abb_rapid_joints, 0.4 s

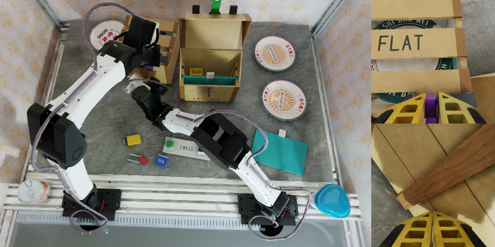R joints 53 141 93 21 39 -29, 450 126 55, 92 17 -36, 38 -64 67, 0. L joints -22 113 100 -39 -9 -11, 487 108 178, 62 -10 -78, -16 -99 1, 12. Camera 10 -29 844, 32 2 -95, 3 -100 -1
T_ROB_R: MoveAbsJ [53.1,140.5,92.7,20.9,39.4,-28.6], vmax, fine, tool0;
T_ROB_R: g_MoveTo 0.0;
T_ROB_L: MoveAbsJ [-21.7,113.3,100.2,-38.7,-9.3,-11.4], vmax, fine, tool0;
T_ROB_L: g_MoveTo 11.9;

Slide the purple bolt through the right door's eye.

T_ROB_R: MoveAbsJ [56.7,126.8,80.2,11.0,45.7,-15.9], vmax, fine, tool0;
T_ROB_L: MoveAbsJ [-20.9,112.9,100.3,-39.4,-9.2,-10.9], vmax, fine, tool0;
T_ROB_L: g_MoveTo 0.0;
